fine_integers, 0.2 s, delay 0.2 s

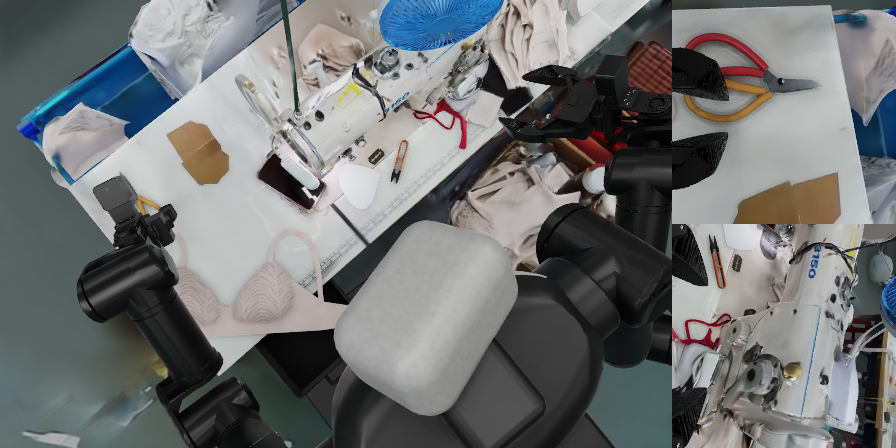R 271 -445 193, 77 29 -57, 36 -93 1, 92. L 551 234 40, 51 -11 -85, -20 -98 0, 30. Camera 156 56 1075, 14 -11 -99, -61 -79 0
27095,-44505,19264,-25988,-4971,-13711,9240,55125,23427,4016,29561,-2972,8296,2976

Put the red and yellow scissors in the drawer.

27095,-44505,19264,-25988,-4971,-13711,9240,55287,23323,3363,29579,-2955,8278,2961
